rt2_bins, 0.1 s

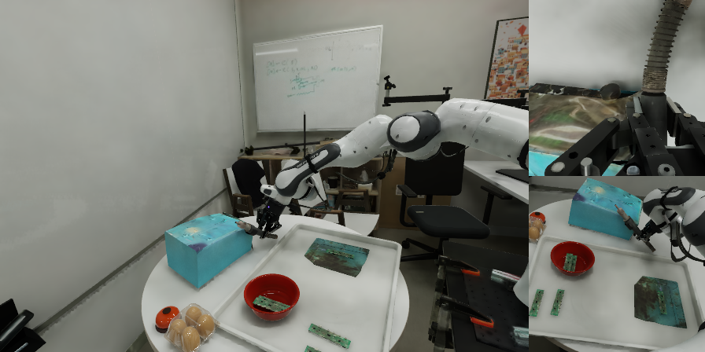R 830 -63 67, 38 32 -87, -91 31 -28, 25. Camera 302 740 590, 50 -82 -27, -86 -51 -5

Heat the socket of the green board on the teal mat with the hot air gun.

0 128 128 128 128 128 128 255
